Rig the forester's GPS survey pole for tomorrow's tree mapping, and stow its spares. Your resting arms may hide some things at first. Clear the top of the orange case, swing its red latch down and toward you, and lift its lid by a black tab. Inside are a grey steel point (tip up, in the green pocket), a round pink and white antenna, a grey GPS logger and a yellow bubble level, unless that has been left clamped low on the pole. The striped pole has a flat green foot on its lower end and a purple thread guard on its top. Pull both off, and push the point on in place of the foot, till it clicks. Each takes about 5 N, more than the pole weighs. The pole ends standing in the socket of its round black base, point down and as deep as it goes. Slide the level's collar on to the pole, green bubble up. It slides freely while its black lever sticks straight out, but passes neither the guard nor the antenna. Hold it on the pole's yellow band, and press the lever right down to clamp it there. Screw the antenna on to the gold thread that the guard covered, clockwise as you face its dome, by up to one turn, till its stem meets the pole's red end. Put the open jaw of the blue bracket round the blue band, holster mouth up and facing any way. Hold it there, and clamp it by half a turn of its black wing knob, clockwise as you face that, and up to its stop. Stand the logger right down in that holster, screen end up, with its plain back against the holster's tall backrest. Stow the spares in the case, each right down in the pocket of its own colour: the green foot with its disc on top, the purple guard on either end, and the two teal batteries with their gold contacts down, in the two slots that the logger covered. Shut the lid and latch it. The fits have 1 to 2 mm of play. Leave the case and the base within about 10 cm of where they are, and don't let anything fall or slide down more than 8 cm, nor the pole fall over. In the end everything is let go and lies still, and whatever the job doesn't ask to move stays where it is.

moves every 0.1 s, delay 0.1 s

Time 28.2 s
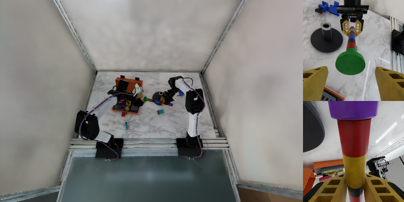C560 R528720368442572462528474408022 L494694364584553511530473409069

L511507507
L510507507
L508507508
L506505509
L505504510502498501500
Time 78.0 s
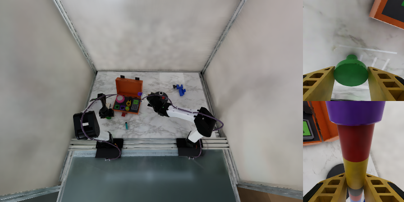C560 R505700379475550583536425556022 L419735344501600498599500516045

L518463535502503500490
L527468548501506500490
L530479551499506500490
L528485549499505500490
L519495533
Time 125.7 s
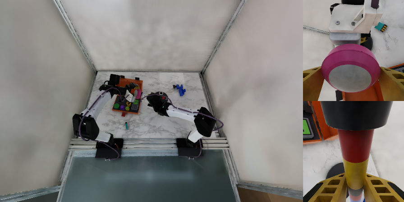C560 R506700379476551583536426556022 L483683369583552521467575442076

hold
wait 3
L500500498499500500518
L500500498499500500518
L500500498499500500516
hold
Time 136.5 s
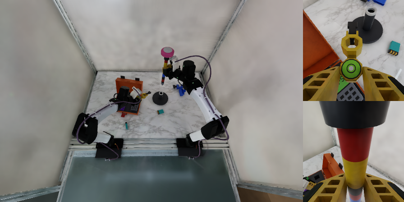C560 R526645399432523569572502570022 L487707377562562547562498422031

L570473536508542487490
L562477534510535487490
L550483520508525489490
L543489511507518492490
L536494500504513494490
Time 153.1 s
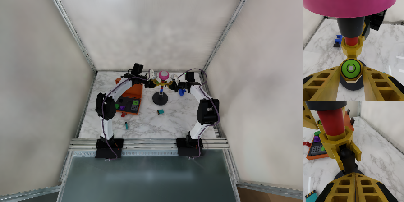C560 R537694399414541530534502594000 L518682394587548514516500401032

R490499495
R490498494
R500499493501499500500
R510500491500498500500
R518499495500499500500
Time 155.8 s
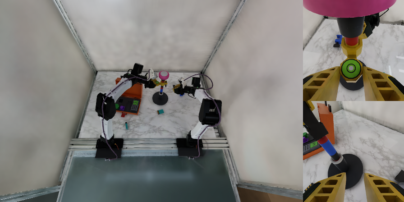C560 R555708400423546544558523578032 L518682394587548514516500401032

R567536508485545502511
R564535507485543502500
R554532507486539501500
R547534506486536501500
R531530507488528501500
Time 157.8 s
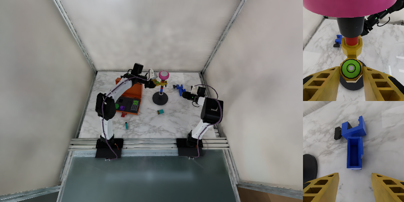C560 R585731402462564567590543509047 L518682394587548514516500401032

hold
R498503506501500500500
R496506512
R496506512502501500500
R497506514
R498501516503501499500
R498502516
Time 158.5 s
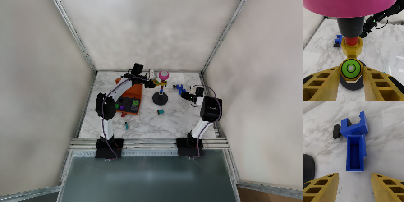C560 R583735404461564566589544510047 L518682394587548514516500401032

R499501515
R500498517
R501495518503501500500
R500496518503500500500
R499497517
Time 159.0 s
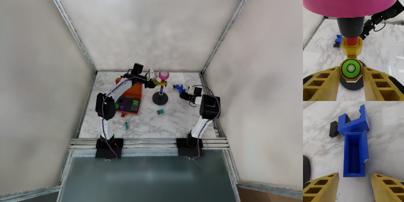C560 R582739405461565565589544509047 L518682394587548514516500401032

R500497515
R500494513
R501494511
R502494510
R502494510
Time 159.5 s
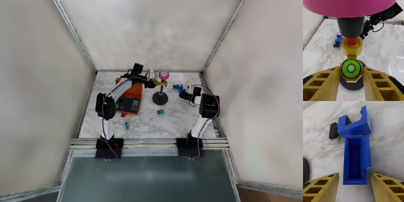C560 R581739407461565565589544510047 L518682394587548514516500401032

R502494510
R502495508
R501497505
R500499502
hold
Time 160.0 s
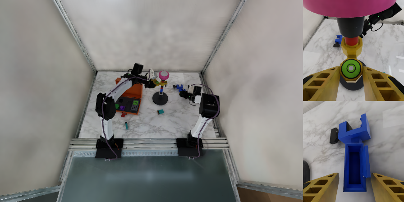C560 R581738409461564566589544510047 L518682394587548514516500401032

hold
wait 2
R500499501500500500460
R501499501500500500460
R501500500500500500473
R500500499500500500473
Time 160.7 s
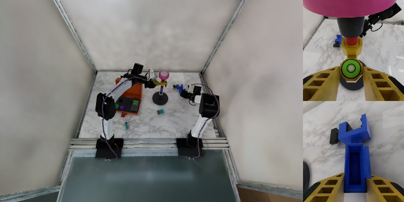C560 R581738410462564567589543510027 L518682394587548514516500401032

R500500499500500500473
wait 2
R499493495497499500490
R497486491495499501490
R493478482493494500490
R489472474492489499490
R481459458494479498490
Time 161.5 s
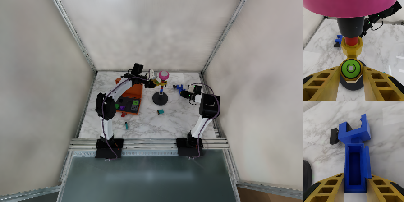C560 R581737408461567563589544508027 L518682394587548514516500401032

R473448448496470498490
R465438436500462501490
R461435430501458503490
R459443427502457507490
R460450427502458509490
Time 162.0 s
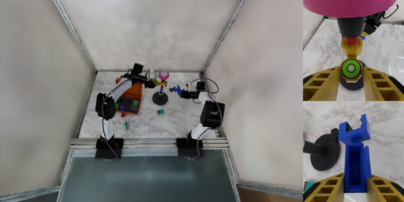C560 R573719392447571546584540537027 L518682394587548514516500401032

R463462438502463510490
R466468450502467510490
R467473471503474509490
R466477487503478508490
R466484493501484508490
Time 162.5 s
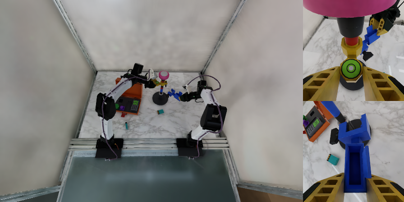C560 R564709380432569525564538567027 L518682394587548514516500401032

R469491493498488508490
R478492489497493508490
R485490490497495508490
R490490490498497508490
R491490490498497508490
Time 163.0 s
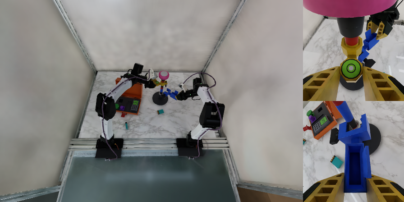C560 R557708381430569519557537573027 L518682394587548514516500401032

R491490490497497508490
R491490490497497508490
R492491491498497507490
R494493493498498505490
R496495495499499504490
R498497497
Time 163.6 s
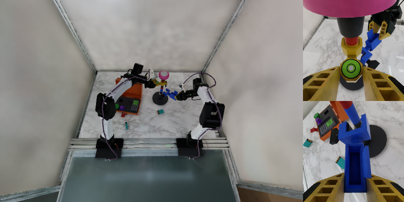C560 R555706379426565517553541574027 L518682394587548514516500401032

R499498499
hold
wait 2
R497500503
R493500506501501499490
R490500507
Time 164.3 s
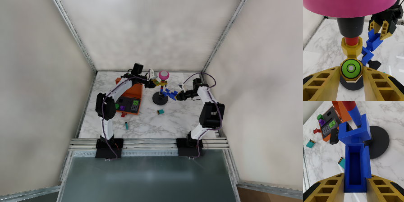C560 R555706378424564516552543574027 L518682394587548514516500401032

R488501508
R490501511
R492501513501503499490
R493501514501503499490
R493502515501503498490
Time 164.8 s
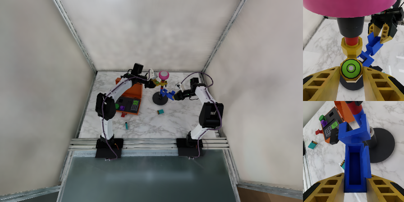C560 R550705378424563514550545574027 L518682394587548514516500401032

R495502514502502498490
R494503515502502498490
R492503515502501498490
R492503514
R491504512
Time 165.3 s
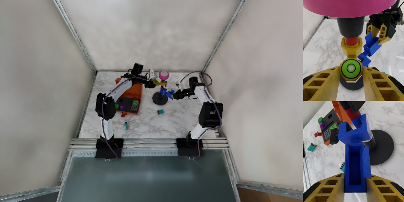C560 R549705380424563515552545573027 L518682394587548514516500401032

R489504511
R490504509
R492504507
R494504506
R495504505
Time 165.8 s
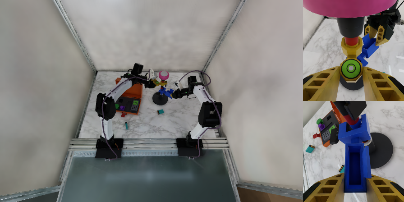C560 R547705382425564516552544573027 L518682394587548514516500401032

R496504505
R496504505
R497504504
R500503503
R501502503
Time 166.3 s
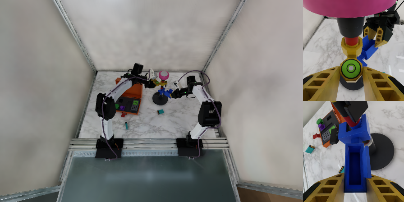C560 R545705383424564515552544574027 L518682394587548514516500401032

R501502502
R501501502
R501500502
R501500501
hold
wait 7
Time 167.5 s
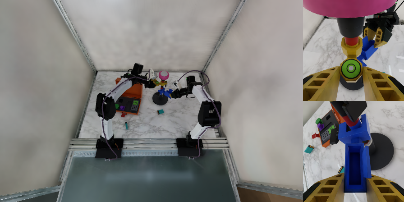C560 R545706383425564515552543573027 L518682394587548514516500401032

L500501500500500500519
L500500500500500500519
L500500500500500500517
L502497500
L502496500
L502496500
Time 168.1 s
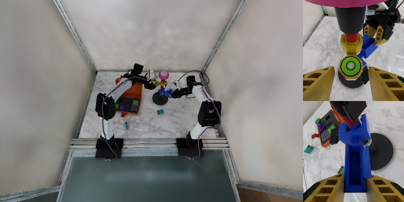C560 R545706383425564516552543573027 L518683394585550515517499401049

L502496500
L502496500
L502496500
L502495501
L494488499500501497500
L485481496499501496500
L478471501496495491500
L472462506492488487500
L470463506484478482500
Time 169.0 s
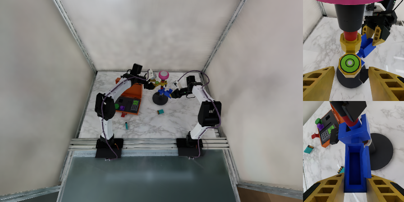C560 R545706383425564516552543573027 L515683394587547513518495402049

L474465505479471477500
L483477498473465472494
L488484499471461469494
L494489500472458466493
L500488501474457463500
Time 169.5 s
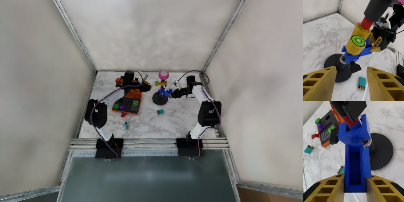C560 R545706383425564516552543573027 L506686389588536531546456423043

L505489499478460460495
L504489500481461458500
L499483504485463456500
L496476508488464454500
L495482509488466453500
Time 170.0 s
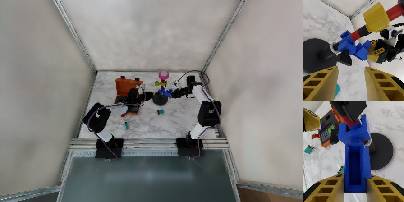C560 R545706383425564516552543573027 L511697380580521555545418466038

L496496506486468454500
L497509502485473459500
L497512500487476463500
L496505502491480470500
L495501503494484477500
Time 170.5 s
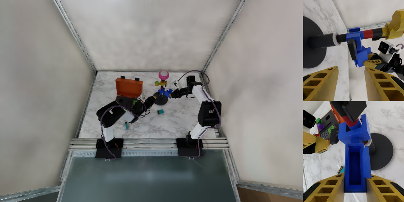C560 R545706383425564516552543573027 L516708375568507573516401495038

L492490507498487483500
L490487509501489488500
L490489509501491492500
L492492508501493494500
L493496506501494496500
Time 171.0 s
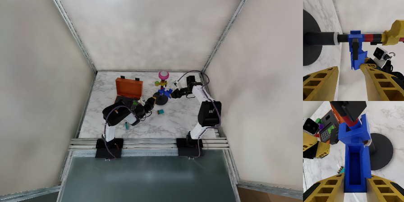C560 R545706383425564516552543573027 L516708375563501578502400499038

L494496506501495496500
L495497505501496497500
L497497503500497498500
L498498502
hold
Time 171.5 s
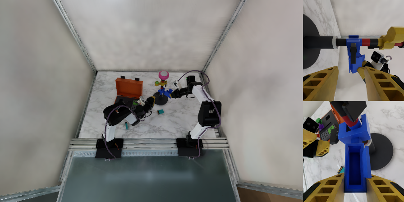C560 R545706383425564516552543573027 L514708376559498581499400499038

hold
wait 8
L507501506500501501500
L511503512499501502500
L511503512
L510508513498501503500
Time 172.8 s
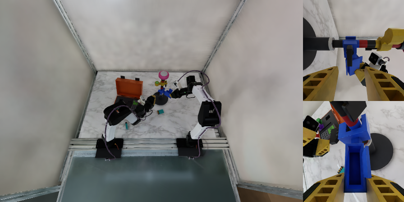C560 R545706383425564516552543573027 L516706378558496581496400497038

L509512512497501504500
L510513513496502504500
L507512511497502504500
L505510511497501504500
L504511511497501503500
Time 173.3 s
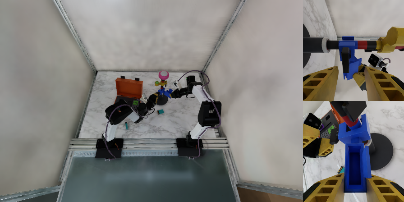C560 R545706383425564516552543573027 L519705381559495581496400497038

L505510512497501503500
L505509512497501503500
L504509512497501503500
L502510509497501503500
L501512507497501503500
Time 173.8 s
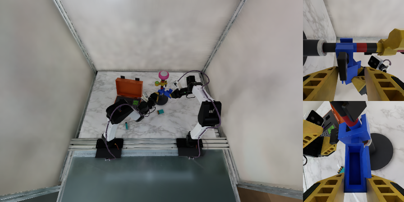C560 R545706383425564516552543573027 L521704384559495581495400497038

L500513505497501504500
L500512505497501503500
L500510505497501503500
L500510505498501503500
L500509504498501503500
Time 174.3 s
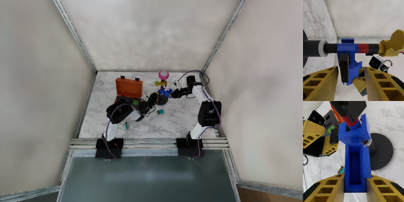C560 R545706383425564516552543573027 L521705385559496581496400498038

L500507502
L501503501
hold
hold
hold
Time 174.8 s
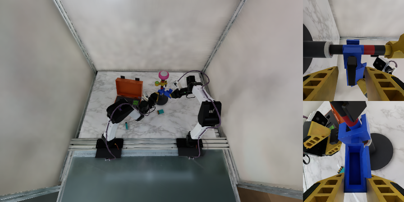C560 R545706383425564516552543573027 L521707385560499580498400500038

hold
L499499500500499500462
L499499500500499500462
L499499500500499500484
L499499500500499500491
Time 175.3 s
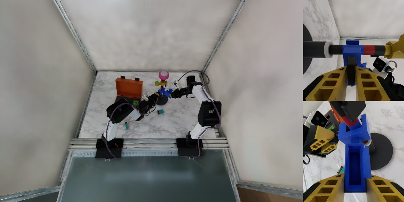C560 R545706383425565516553543573027 L521707385560499580498400500010

L499499500500499500491
L499499500500499500491
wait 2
L500499499513499517491
L500499499525499534491
L500499500536498548491
L500499500542498555491
L500498500545498559491
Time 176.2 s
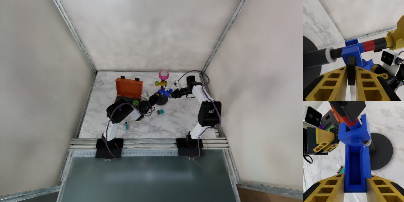C560 R545706383425565516553543573027 L521707385560500580527406479010

L500498500546498560491
L500497500547498561491
L501496500548499561491
L501496500548499562491
L502496500548499562491
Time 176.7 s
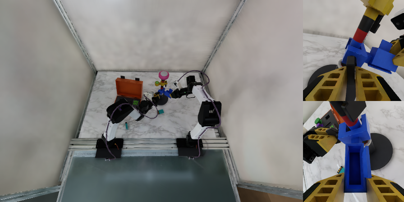C560 R545706383425565516553543574027 L521708386559501581577467445010

L502495500548499562491
L502495499548499561491
L503496499547500561491
L504495499547500561491
L504496499544500557491
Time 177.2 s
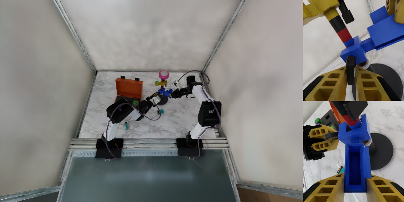C560 R545706383425565516553543574027 L521708386557501582569554452010

L505496498541501553491
L505497498534501544490
L505497498529501538490
L505498498525502532490
L505498499522502528490
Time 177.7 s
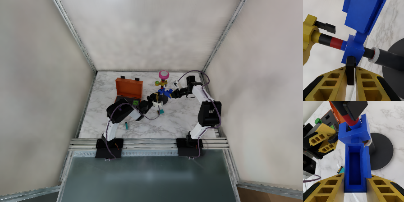C560 R545706383425565516553543574027 L521707386556500583524596484010

L505498498519502525490
L506499498518502523490
L506499498515502519490
L506499498512502515490
L506500498509503512490
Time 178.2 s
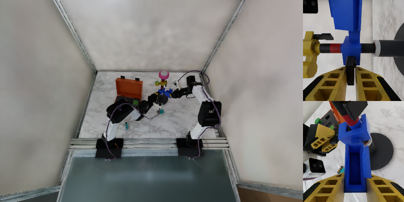C560 R545706383425565516553543573027 L521707386556500583500600501010

L506499498509503511491
L506500498509503511491
L506500497509503511491
L506500498505503506491
L506500498502503501491
